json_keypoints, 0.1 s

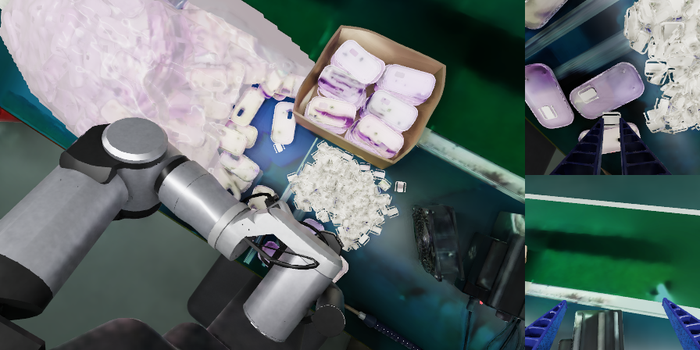R 442 -322 244, 80 20 -57, 26 -97 2, 103. L 184 -2 39, 0 -1 -100, 92 -38 0, 19. Camera 318 46 754, -10 17 -98, 57 -80 -19
{"right": {"points": [346.7, -346.3, 312.1, 426.0, -262.3, 242.5, 458.2, -381.4, 244.8]}, "left": {"points": [184.2, -1.5, 159.4, 201.8, -9.7, 39.4, 165.8, 5.2, 39.4]}}

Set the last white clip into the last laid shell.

{"left": {"points": [182.0, -30.4, 159.6, 196.7, -35.9, 39.6, 166.5, -26.6, 39.6]}}
